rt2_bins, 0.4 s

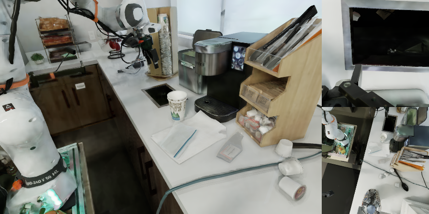R 548 312 199, 20 0 -98, 0 100 0, 88. Camera 195 -554 480, 34 80 -50, 90 -44 -9

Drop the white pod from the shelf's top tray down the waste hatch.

1 128 128 128 128 128 128 0
